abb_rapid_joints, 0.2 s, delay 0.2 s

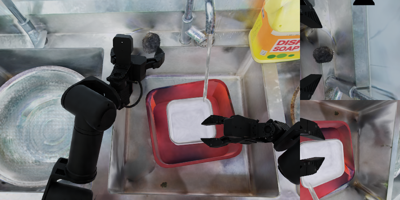R joints -1 -53 26 -122 -4 29 52, 363 -113 210, 15 62 -77, 99 -7 13, 45. L joints -24 10 -13 -113 35 69 28, 619 101 343, 82 -12 -55, -14 -99 0, 108. Camera 145 13 1100, 35 7 -93, 2 -100 -7
T_ROB_R: MoveAbsJ [-0.7,-53.2,25.8,-122.5,-3.6,29.1,52.4], vmax, fine, tool0;
T_ROB_R: g_MoveTo 45.4;
T_ROB_L: MoveAbsJ [-23.7,9.5,-13.5,-112.5,34.7,68.9,27.7], vmax, fine, tool0;
T_ROB_L: g_MoveTo 107.8;

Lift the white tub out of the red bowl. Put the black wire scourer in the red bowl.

T_ROB_R: MoveAbsJ [-5.9,-51.5,31.7,-118.5,-0.1,26.8,56.8], vmax, fine, tool0;
T_ROB_R: g_MoveTo 44.3;
T_ROB_L: MoveAbsJ [-27.1,11.1,-16.7,-107.3,40.3,66.3,32.0], vmax, fine, tool0;
